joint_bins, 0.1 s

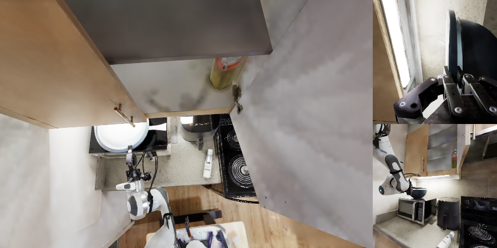R joints 18 1 11 -127 -145 128 64, 663 264 426, 99 3 11, 11 2 -99, 15. Camera 475 -10 1351, 29 -4 -96, -14 -99 0

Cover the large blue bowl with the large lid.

128 129 128 128 128 127 128 0
